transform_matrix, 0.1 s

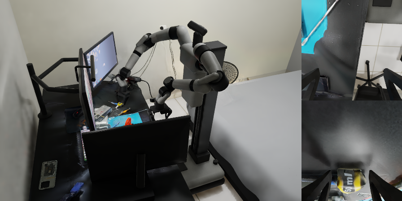R 442 -235 18, 20 19 -96, -66 75 1, 52. L 310 187 135, 1 1 -100, -100 -3 -1, 89. Camera 765 1258 1070, -29 -77 -56, -94 35 0
right matrix: -0.722 -0.661 0.204 0.442 -0.632 0.750 0.193 -0.235 -0.280 0.010 -0.960 0.018; gripper: 0.052
left matrix: 0.026 -1.000 0.011 0.310 -1.000 -0.025 0.010 0.187 -0.010 -0.011 -1.000 0.135; gripper: 0.089

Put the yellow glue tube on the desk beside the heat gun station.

right matrix: -0.725 -0.655 0.214 0.443 -0.626 0.756 0.191 -0.235 -0.287 0.005 -0.958 0.014; gripper: 0.054
